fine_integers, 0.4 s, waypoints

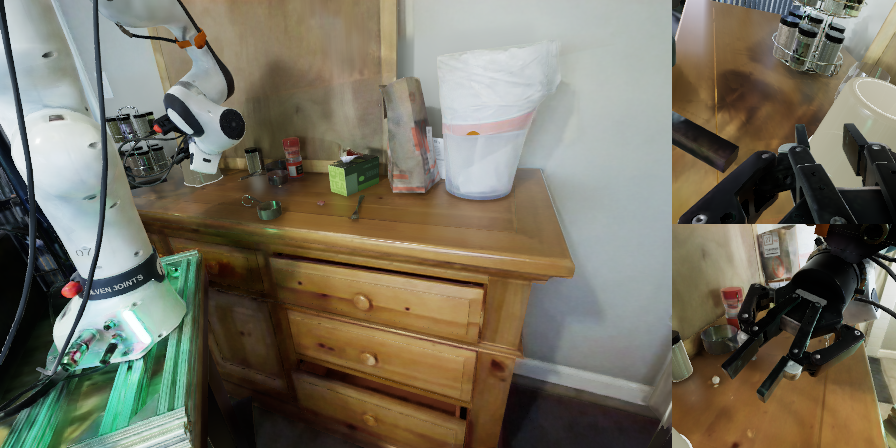R 88 519 129, -45 84 -31, 80 53 27, 31. Camera 223 -579 347, 26 85 -45, 94 -33 -10
8778,51870,12917,-7633,-18399,-9160,3065

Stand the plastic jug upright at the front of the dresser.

11774,56473,19264,-187,-23789,-9037,3032
